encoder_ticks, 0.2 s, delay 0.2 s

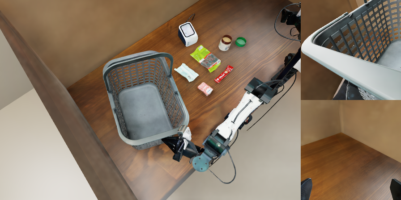R joints -41 27 19 -2 -1 0, 209 -432 243, 74 -65 -18, -66 -75 0, 95. L joints 97 85 52 -2 73 53, 119 606 256, 92 36 -15, 30 -89 -34, 0. Camera -71 844 1190, 35 -30 -89, -65 -76 0
1576,2352,2261,2026,2039,2051,95,3152,3014,2641,2023,2880,2646,0

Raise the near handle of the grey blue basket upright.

1576,2352,2261,2026,2039,2051,95,3131,2959,2706,1928,2847,2605,0
